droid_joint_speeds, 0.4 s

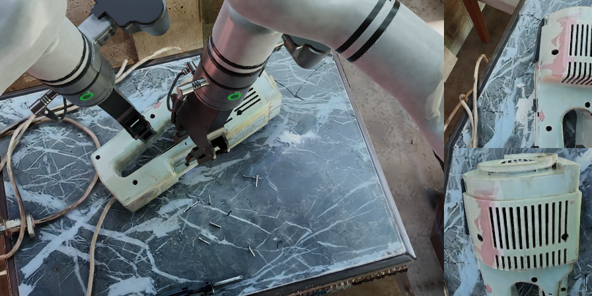R joints 88 88 -109 -47 -96 -98 297, 405 -15 95, 1 28 -96, -95 -30 -9, 24. L joints -94 -88 110 37 102 95 -152, 456 41 98, 11 -20 -97, -90 -43 -1, 41. Camera 119 21 790, 36 -10 -93, -26 -96 0

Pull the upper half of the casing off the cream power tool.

[-0.01, 0.01, 0.01, 0.13, 0.00, 0.05, -0.16, 0.62, 0.02, -0.04, 0.03, 0.01, 0.04, -0.05, -0.06, 0.36]
